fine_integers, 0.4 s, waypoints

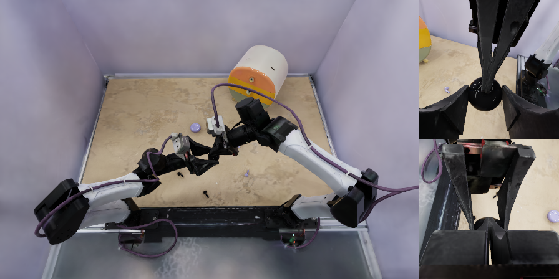R 171 -2 258, -13 87 -48, 99 14 -1, 0. L 171 -3 234, 27 -95 14, -95 -25 17, 49. Camera -166 9 950, 49 0 -87, 0 -100 0
17090,-165,25806,-14372,-16493,-8468,0,17101,-312,23411,13390,-8334,13546,4936

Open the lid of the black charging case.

17120,-271,25004,-14439,-16370,-8883,60,17057,-384,23660,13288,-8334,13649,622
